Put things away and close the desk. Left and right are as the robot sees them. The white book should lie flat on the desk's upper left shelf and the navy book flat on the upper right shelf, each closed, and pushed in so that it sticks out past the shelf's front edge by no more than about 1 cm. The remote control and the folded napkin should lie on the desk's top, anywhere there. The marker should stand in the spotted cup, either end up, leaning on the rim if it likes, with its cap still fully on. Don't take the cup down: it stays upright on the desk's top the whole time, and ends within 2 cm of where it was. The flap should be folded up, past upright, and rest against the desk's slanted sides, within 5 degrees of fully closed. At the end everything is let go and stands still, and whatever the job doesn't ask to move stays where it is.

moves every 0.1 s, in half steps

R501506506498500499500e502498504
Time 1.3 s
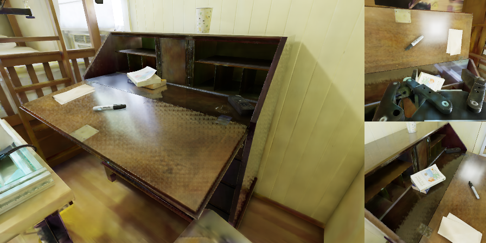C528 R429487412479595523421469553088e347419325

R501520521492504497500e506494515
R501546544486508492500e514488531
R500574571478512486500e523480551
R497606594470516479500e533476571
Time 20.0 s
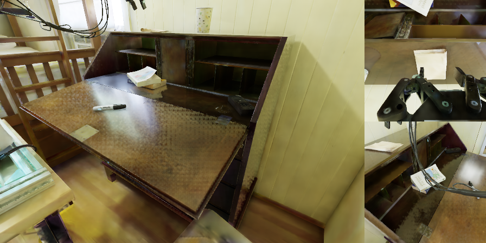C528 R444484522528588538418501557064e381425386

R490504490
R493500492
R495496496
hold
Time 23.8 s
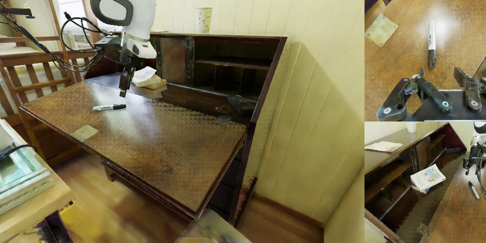C528 R442561418466593511497488599064e386420368

R475484483499506504500
R480482490
R483482489
R484484488
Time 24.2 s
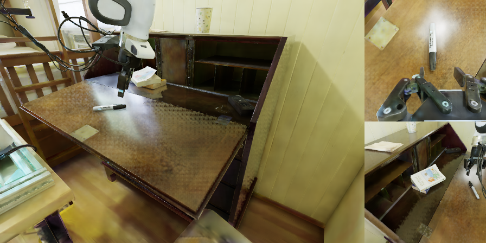C528 R441561418465593511498487599064e385420367

R486486489
R490490490
R495494494
hold
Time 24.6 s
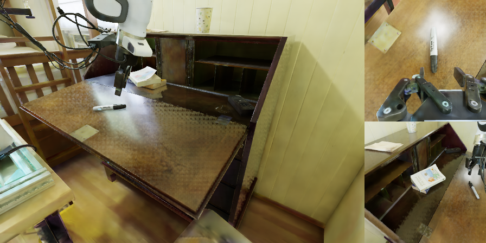C528 R439559416465593511499487599064e383419366

hold
R502504501
R502504501
R502504501
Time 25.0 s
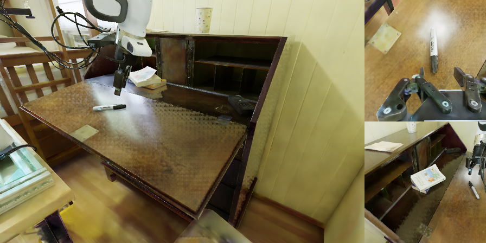C528 R439559416465593511500488599064e382419366

R503504502
R503504502
R503504502
R503504502
R503504502
R503504502
R503504502
R503504502
R503502502
R503502502
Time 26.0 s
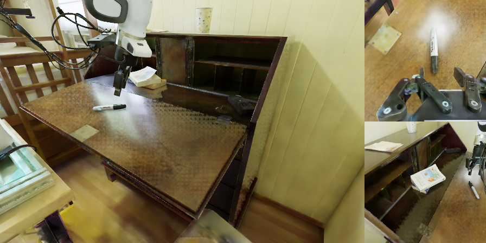C528 R439559416464593511500488599064e383419366

R503500502
hold
hold
hold
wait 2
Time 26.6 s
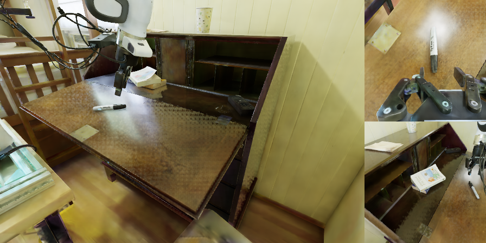C528 R439559416465593511500488599064e383419366

R490528503500502500484
R482550504500506500484
R476568504500508500487
R474566505501510498500
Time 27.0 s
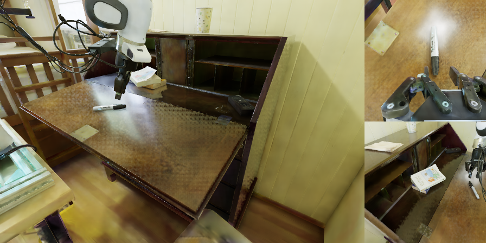C528 R437565417464593511501488599048e386420368

R476558504501508498500
R479544504
R483534502
R486528502
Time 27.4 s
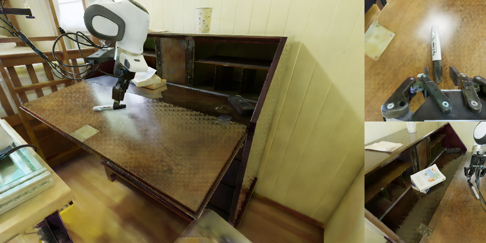C528 R435571417465593512504489599048e389422370

R488524503
R489522501
R489522501
R489522501
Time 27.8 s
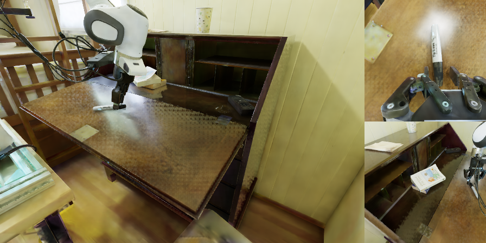C528 R434574418465593512505489599048e391423372

R490520500
R491514498
R494510498
R494504498
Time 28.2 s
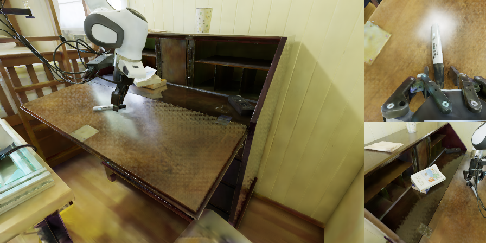C528 R433576418465593511505490599048e392424373

R494502498
R494502498
R495502496
R495502496
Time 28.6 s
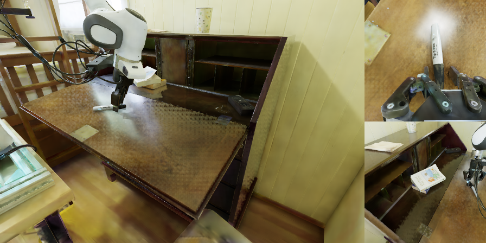C528 R433577418465593512505489599048e392424373

R495500496
R497496498
R498496499
R500494500
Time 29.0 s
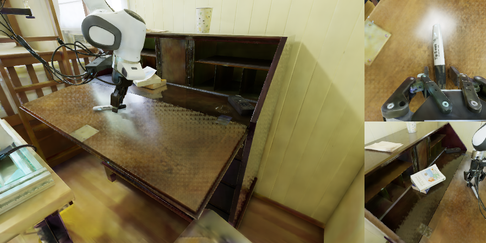C528 R432577418465593513504488599048e392424373

R500494500
R500494500
R500494500
R498496499
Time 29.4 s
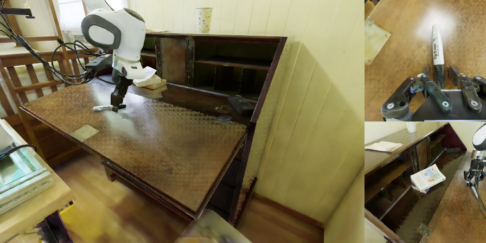C528 R433577418466593513504488599048e391423372

hold
hold
hold
hold
hold
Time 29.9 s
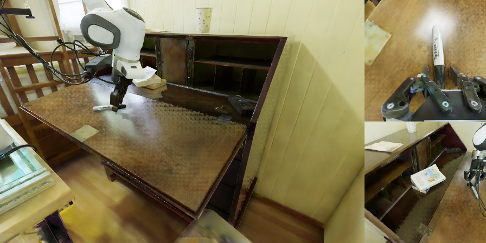C528 R432577418466593513504488599048e391423372

R500500500499500502460
R500500500499500502460
R500500500499500502460
R500500500499500502466
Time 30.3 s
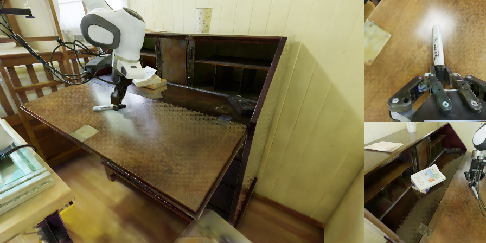C528 R432577418466593513504488599022e391423372

R500500500499500502475
R500500500499500502480
R500500500499500502480
R502500501500500500480
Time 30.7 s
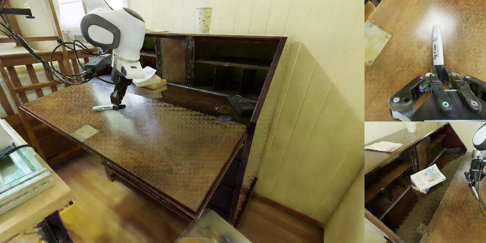C528 R432577418466593513504488599020e391423372

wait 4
R505460504
R508420506
R509384507
R509360507
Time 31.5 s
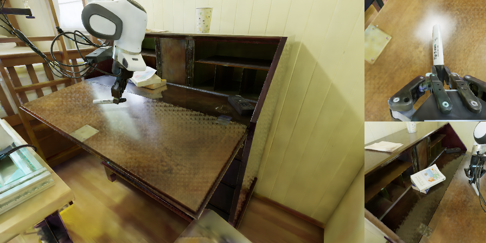C528 R434567420464592514504487599020e386421369

R504392501
R499434494
R495474491
R493500487
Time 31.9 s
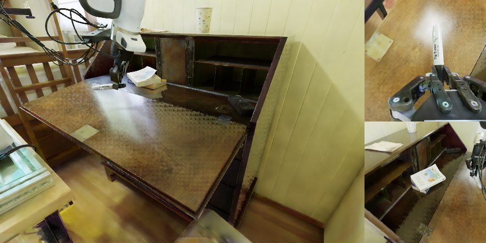C528 R434556421466593514504486599020e378417365

R493508489
R496506495
hold
R503500502
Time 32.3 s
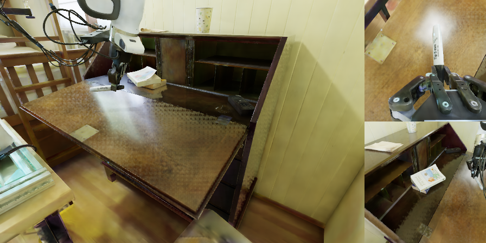C528 R433557419465593513504488599020e378417364

R505500504
R506500502
R506500502
R506500502
R504500501
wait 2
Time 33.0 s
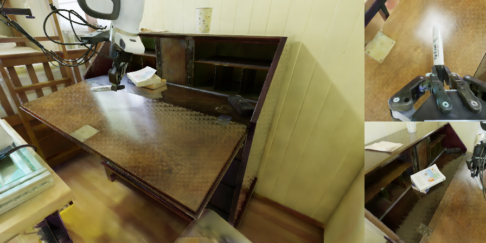C528 R434557419466593513504488599020e378417364

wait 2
R522462517506494489490
R541424535510488477490
R559388548513482467490
R564368555517480462490
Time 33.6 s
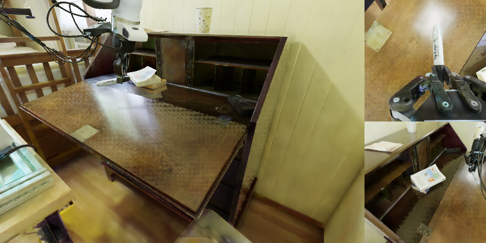C528 R440548424475596515498484599020e374416362

R564362558516478459490
R564366555518476458490
R564372555516474459490
R564376555516474459490
